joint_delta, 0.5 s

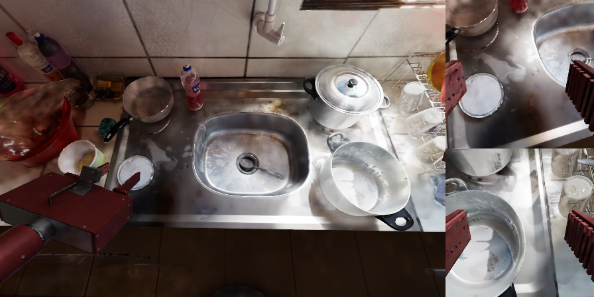R joints 42 59 -17 -55 97 73 24, 782 -413 283, 57 -1 -82, -1 -100 0, 65. L joints -12 58 -35 -89 -61 90 -33, 718 336 280, 67 -17 -72, -25 -97 0, 65. Base. Camera 622 109 696, 37 2 -93, 4 -100 -1

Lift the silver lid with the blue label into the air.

L500500500500500500500499 B522510500
